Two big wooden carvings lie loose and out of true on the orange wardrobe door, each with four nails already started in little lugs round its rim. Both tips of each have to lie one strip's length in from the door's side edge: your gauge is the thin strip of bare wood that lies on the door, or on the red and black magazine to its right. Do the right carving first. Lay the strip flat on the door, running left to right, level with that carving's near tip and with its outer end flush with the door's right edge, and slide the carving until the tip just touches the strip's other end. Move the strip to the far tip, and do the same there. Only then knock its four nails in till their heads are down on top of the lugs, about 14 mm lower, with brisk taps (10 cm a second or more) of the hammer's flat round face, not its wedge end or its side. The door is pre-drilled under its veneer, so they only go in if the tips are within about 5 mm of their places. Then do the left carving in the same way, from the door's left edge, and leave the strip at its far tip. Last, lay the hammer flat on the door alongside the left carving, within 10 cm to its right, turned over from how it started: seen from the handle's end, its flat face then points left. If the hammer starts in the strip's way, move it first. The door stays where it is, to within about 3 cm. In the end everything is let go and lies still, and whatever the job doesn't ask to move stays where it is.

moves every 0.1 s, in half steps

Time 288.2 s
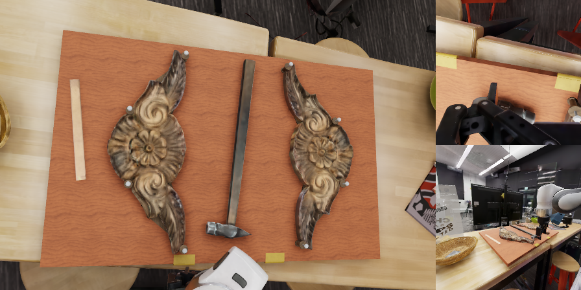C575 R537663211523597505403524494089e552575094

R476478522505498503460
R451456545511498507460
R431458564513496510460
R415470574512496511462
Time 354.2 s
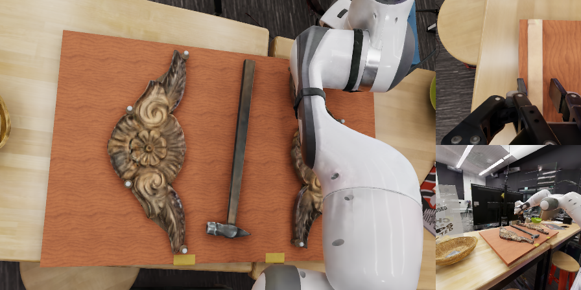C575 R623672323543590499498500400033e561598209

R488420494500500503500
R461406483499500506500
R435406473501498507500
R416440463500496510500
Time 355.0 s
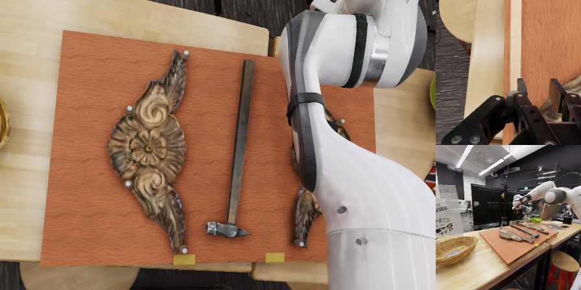C575 R604656317537593499498500400033e556587200

R419508445499500506500
R420508446502500506500
R427508448502498506500
R435508455
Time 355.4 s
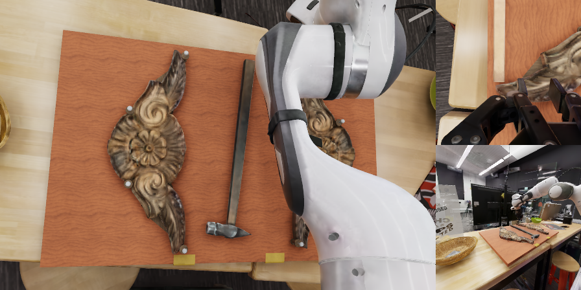C575 R593657312534594498497498400033e553581195

R446508462504498505500
R469508474
R479516481
R486522486
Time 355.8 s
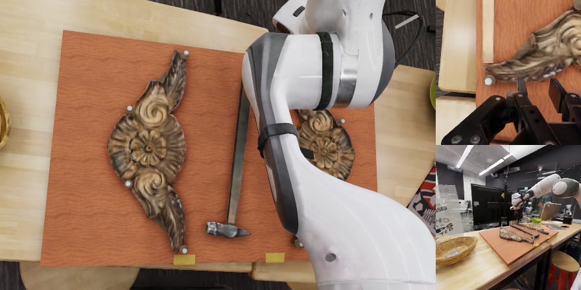C575 R585657308532595497497498400033e551578191

R486526489
R487524490
R487520490506498501500
R490518490
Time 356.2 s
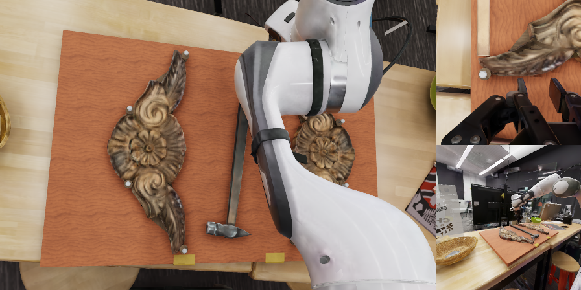C575 R583660307532595497497498400033e551577190

R490516490506498501500
R491516492
R493512495
R497508497
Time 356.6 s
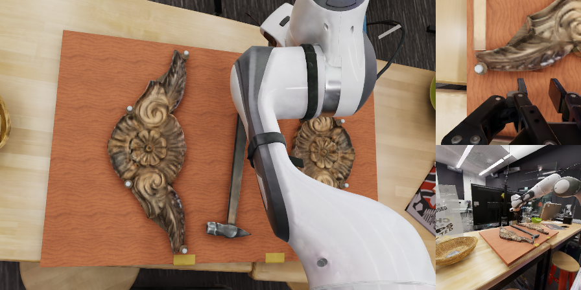C575 R581662305531595497497498400033e551577190

R500506497
R502504499
R503504500
R503504497
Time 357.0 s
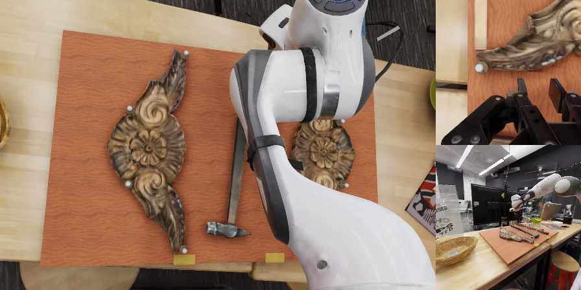C575 R581662306531595498498499400033e551576189

R502502496
hold
hold
hold
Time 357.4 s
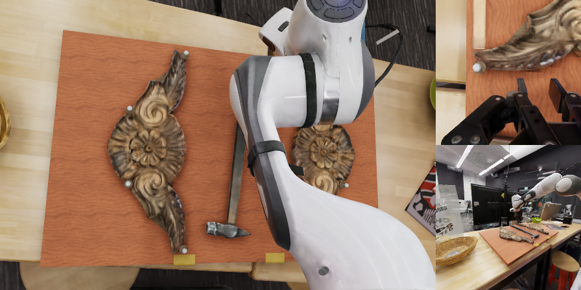C575 R581662305531595500498500400033e551576188

hold
R503500503
R503500503
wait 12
R500520503
R500536503
R500546503
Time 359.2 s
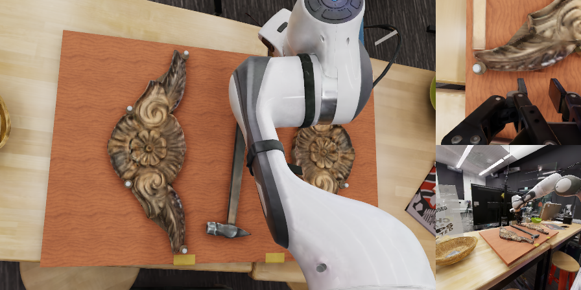C575 R581664305531595499498500400033e551576188

R500538500
R499534496
R501528494
R499526493
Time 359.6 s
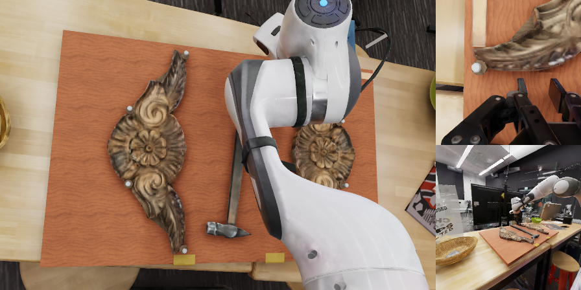C575 R581669306532595499498500400033e550577190

R501522492
R507518492
R512514493
R512510493
